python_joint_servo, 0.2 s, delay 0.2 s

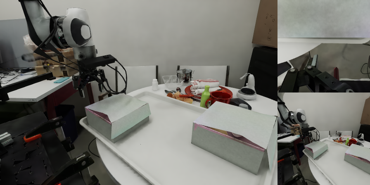R joints 21 24 8 -142 -16 165 -50, 391 250 124, -1 0 -100, -100 -8 1, 82. Camera 142 -382 390, 59 71 -39, 75 -66 -6
arm.servo_j([0.365, 0.421, 0.146, -2.475, -0.276, 2.880, -0.874])
arm.gripper.move(0.082)

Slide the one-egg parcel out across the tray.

arm.servo_j([0.412, 0.585, 0.067, -2.423, -0.333, 2.998, -0.855])
arm.gripper.move(0.083)
